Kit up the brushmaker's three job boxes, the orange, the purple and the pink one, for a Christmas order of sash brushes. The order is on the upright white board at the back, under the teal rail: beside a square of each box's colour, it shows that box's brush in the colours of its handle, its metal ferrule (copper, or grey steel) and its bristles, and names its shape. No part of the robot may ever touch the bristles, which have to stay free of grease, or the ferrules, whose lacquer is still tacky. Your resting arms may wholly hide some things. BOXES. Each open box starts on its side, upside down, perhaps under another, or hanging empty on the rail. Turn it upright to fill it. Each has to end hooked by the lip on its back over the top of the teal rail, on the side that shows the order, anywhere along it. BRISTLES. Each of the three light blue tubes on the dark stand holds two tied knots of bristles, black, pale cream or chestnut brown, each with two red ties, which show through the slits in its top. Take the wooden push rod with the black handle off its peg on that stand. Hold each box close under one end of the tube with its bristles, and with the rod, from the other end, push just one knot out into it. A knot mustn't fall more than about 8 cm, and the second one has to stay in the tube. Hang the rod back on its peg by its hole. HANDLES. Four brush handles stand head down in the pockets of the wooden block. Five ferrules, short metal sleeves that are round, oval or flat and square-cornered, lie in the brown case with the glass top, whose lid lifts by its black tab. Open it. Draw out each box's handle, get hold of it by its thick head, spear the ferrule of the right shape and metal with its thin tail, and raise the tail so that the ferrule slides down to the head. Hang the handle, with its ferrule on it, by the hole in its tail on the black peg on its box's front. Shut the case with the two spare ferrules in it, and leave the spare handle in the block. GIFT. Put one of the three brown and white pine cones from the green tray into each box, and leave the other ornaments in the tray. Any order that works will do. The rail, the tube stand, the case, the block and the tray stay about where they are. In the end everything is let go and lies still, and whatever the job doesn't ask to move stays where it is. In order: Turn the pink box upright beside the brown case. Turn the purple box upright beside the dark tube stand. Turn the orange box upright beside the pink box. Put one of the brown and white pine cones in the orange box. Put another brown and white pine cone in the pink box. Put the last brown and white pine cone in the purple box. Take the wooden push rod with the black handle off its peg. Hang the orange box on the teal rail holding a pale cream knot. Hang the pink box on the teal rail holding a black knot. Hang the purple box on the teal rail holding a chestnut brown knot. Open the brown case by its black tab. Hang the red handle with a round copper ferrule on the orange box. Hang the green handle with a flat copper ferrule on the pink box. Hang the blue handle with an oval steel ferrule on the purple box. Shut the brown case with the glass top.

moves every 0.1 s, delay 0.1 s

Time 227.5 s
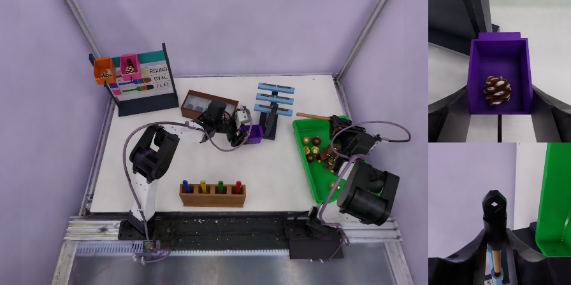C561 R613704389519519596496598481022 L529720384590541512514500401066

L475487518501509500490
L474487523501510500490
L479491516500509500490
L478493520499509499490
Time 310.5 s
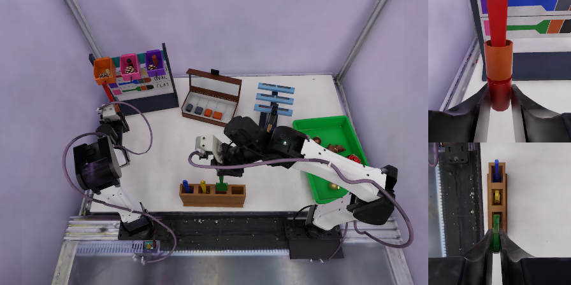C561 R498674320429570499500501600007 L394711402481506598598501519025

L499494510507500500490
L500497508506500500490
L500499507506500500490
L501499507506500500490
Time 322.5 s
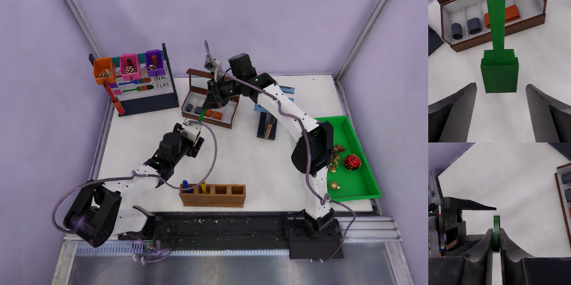C561 R484682388411545510533546582007 L475711375539537584585521452064

L503496512502498498500
L504496512502498498500
L503495511502498498500
L503494508502498498500
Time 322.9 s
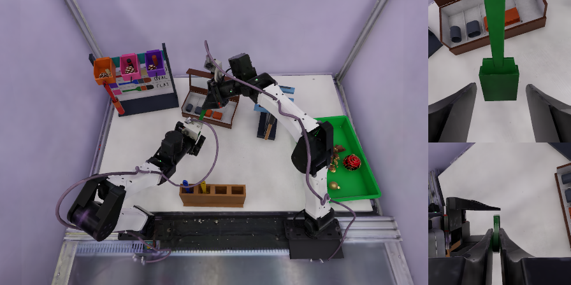C561 R484682388411545510533546582007 L476712377539537585585521452064

L501494506502498498500
L500494505502498498500
L499495504
L499495504
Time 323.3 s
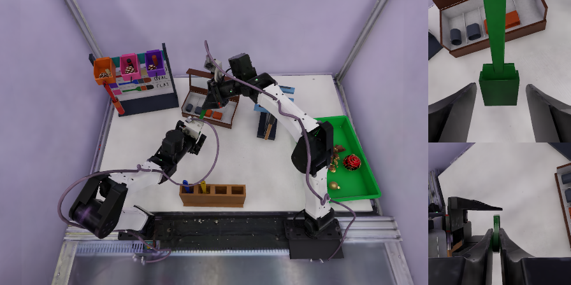C561 R484682388411545510533546582007 L477712378539536585585521452064

L500496503
L500496503
L500497502
L499498501
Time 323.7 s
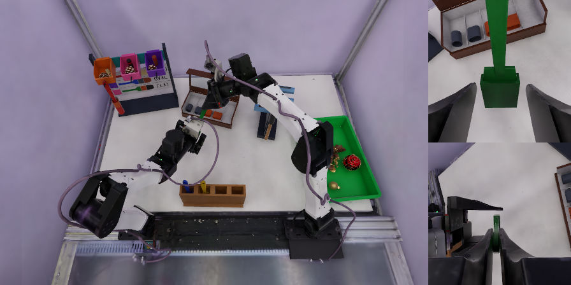C561 R484682388411545510533546582007 L477711379539535585586520452064

hold
hold
hold
hold
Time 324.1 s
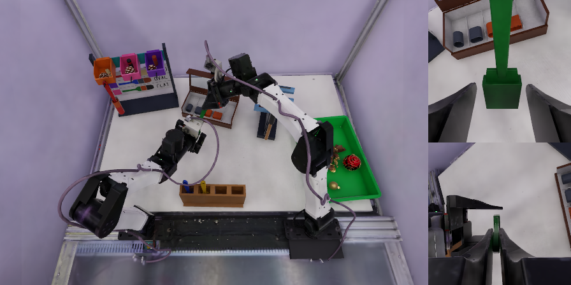C561 R484682388411545510533546582007 L477711379538534586586520453064

L500500500500500500460
L500500500500500500460
L500500500500500500460
L500500500500500501462
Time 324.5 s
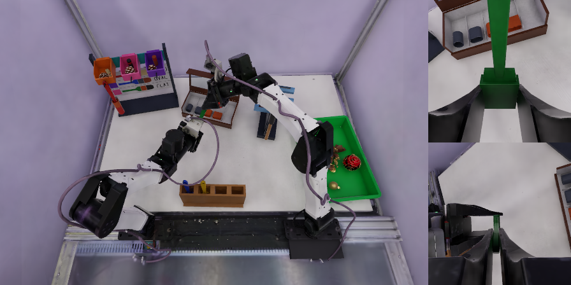C561 R484682388411545510533546582007 L477711379538534586586520453039

L499500500500500501462
L499500500500500501462
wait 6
R500501500500500500523
R500501500500500500523
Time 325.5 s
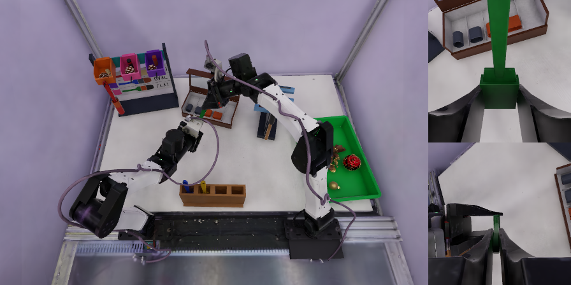C561 R484682388411545510533546582007 L477711379538534586586520453039

R500500500500500500521
hold
hold
hold
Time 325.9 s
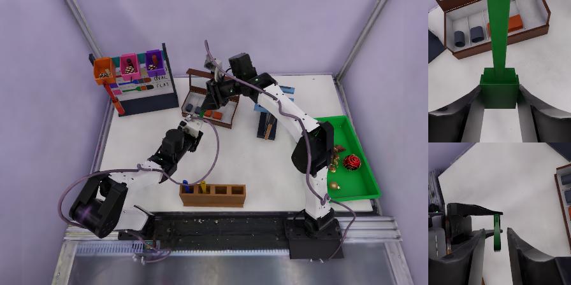C561 R484681388411545510533546582027 L476711379538534586586521454039

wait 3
R513495498
R527488497
R530486496
R533485495500505500500
R530490491498509501500
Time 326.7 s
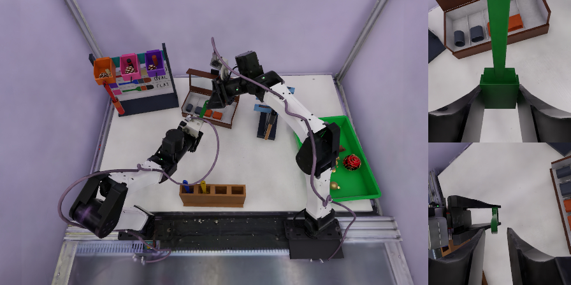C561 R491678389412546512535546581027 L476711379538535586586521454039

R526504487496516501500 L501505495495499501490
R522508492497522502500 L502510491489498502490
R518512498498527503500 L502515486482496503490
R515513503499530504500 L503518481478494503490
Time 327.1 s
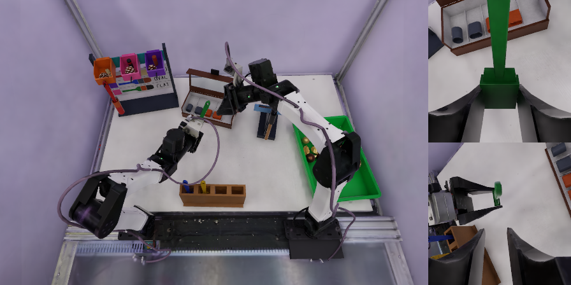C561 R501680381415548521546550573027 L477712378537539584586520453039

R512516504499532505500 L501524477474493504490
R511518504500532505500 L499529473472491506490
R509519502500532506500 L497532472470491507490
R509518502501532507500 L496535471469490508490
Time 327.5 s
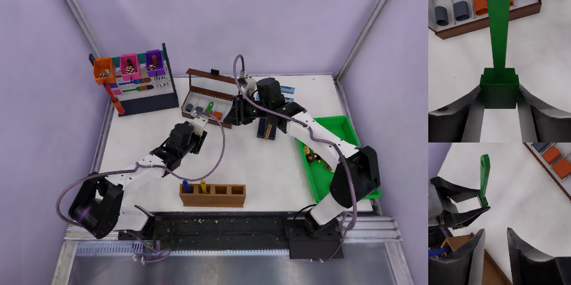C561 R507688377424550541564553556027 L479714374533555577587513453039

R511519503501533508500 L495539470468490509490
R512520503501534508500 L493539469468490509490
R514521503501534509500 L494536469468490509490
R515522504501534509500 L495533469469490509490
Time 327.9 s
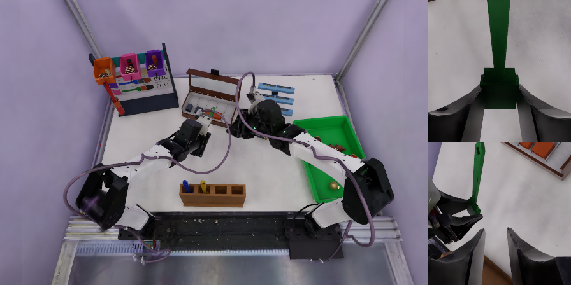C561 R511697372436549559575556535027 L480720369525574562590507456039

R517523504500534510500 L496532470469490509490
R518524505500534510500 L497531469469491509490
R521526507499534511500 L497530470468491509490
R524528508498534512500 L497529471468491509490
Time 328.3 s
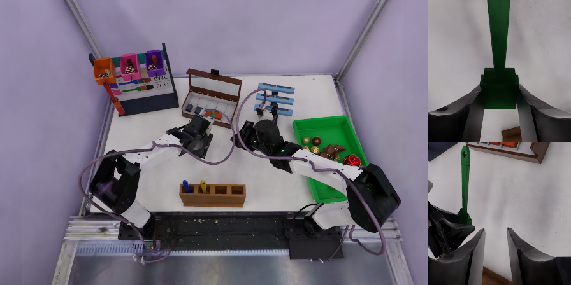C561 R516708369452549573579560511027 L481726365515589544592503462039

R526530512497533513500 L497526475470491508490
R527532513496531513500 L495524478472491508490
R519524513497524511500 L494519480478493507490
R519527513496522510500 L494517488484495505490
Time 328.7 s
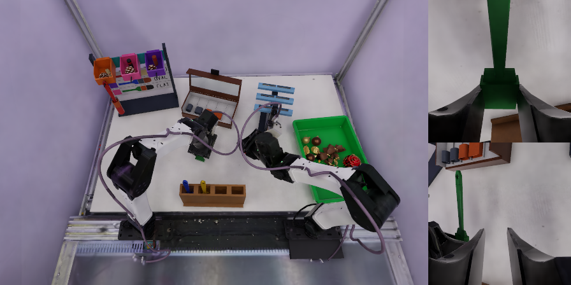C561 R523717369468550581573567487027 L483732363509597524594500467039

R519525513496520510500 L493516493488496504490
R521527513495520509500 L495516499491496504490
R518523510496515506500 L495515498493497503490
R514519509497513505500 L495512497493497503490
